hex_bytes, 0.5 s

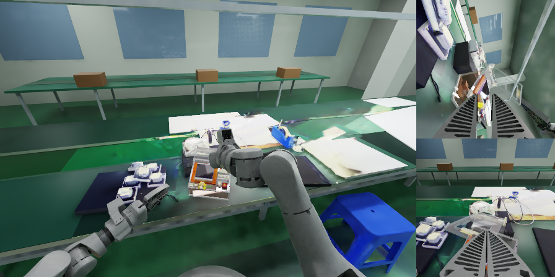R 29 413 591, -20 49 85, 97 0 23, 0. L -182 553 517, 59 -1 81, 17 -98 -13, 30. Base. Camera 685, 0 50 87, 100 -1 0

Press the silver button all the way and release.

5147AB8EF8096D2800FFF7B77E08608007FA806C17800800800
